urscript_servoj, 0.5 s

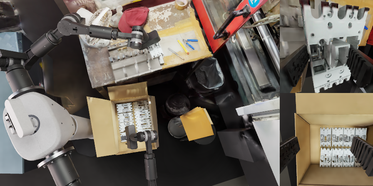R joints -24 52 13 -105 91 93 -92, 317 -265 9, -31 14 -94, 37 93 2, 79. L joints -25 95 39 -43 -126 68 -119, 748 144 226, 33 -3 -94, 93 -17 33, 52. Camera 413 -279 1342, 10 17 -98, 86 -51 0
servoj([-0.4235, 0.9156, 0.2252, -1.8339, 1.5868, 1.6182, -1.6140]) # right
rq_move(3) # right
servoj([-0.4445, 1.6635, 0.6731, -0.7530, -2.1977, 1.1947, -2.0817]) # left
rq_move(89) # left

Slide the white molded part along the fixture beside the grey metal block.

servoj([-0.3270, 1.7179, 0.7591, -0.8430, -2.1513, 1.0196, -2.1672]) # left
rq_move(218) # left
